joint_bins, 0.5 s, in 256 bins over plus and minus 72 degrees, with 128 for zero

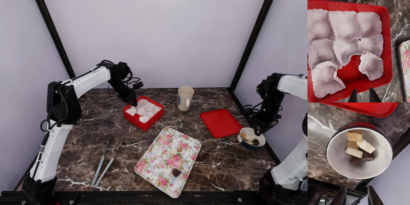R joints -10 95 74 -78 6 -38, 246 -471 115, -17 -5 -98, 43 -90 -3, 32. L joints -26 136 131 -71 23 12, 435 113 120, 3 -45 -89, -66 -68 33, 18. Camera -171 -3 652, 76 1 -65, 0 -100 -1

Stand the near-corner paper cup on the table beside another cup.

128 128 128 128 128 128 82 128 128 128 128 128 128 51
